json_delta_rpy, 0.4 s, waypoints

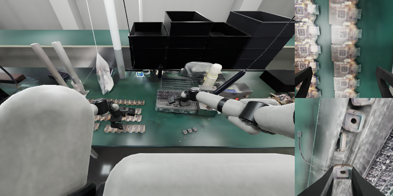R 607 -186 67, 27 -3 -96, 95 16 26, 22. L 443 219 85, 0 -21 -98, -100 2 0, 89. Base. Camera 66 61 694, 69 0 -72, 0 -100 0

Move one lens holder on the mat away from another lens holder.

{"right": {"position": {"x": -13.0, "y": 6.2, "z": 12.1}, "rotation": {"roll": 0.9, "pitch": 0.1, "yaw": 1.7}, "grip": 0.64}, "left": {"position": {"x": -4.2, "y": -19.2, "z": -11.5}, "rotation": {"roll": 3.5, "pitch": 0.1, "yaw": 0.3}, "grip": 0.84}, "base": {"forward": -0.2, "left": 0.0, "turn_left": 0.0}}
